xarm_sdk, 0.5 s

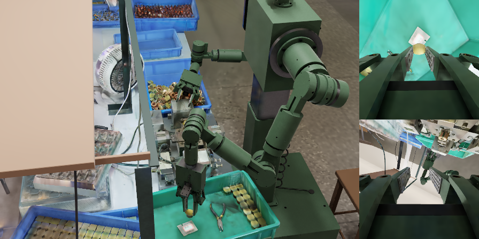R 363 -25 214, 33 94 6, -89 33 -32, 44. L 415 450 88, 0 0 -100, 82 -57 -1, 29. Camera 616 1510 1346, -12 -77 -62, -99 15 0
right.set_servo_cartesian([362.5, -24.8, 213.8, -79.9, 71.0, -9.6])
right.set_gripper_position(443)
left.set_servo_cartesian([415.3, 450.0, 88.2, -179.7, 0.0, 54.9])
left.set_gripper_position(290)

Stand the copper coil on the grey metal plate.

right.set_servo_cartesian([362.6, -24.9, 213.8, -80.0, 71.1, -9.6])
right.set_gripper_position(461)
left.set_servo_cartesian([426.7, 466.5, 53.6, -179.6, -0.1, 54.9])
left.set_gripper_position(221)
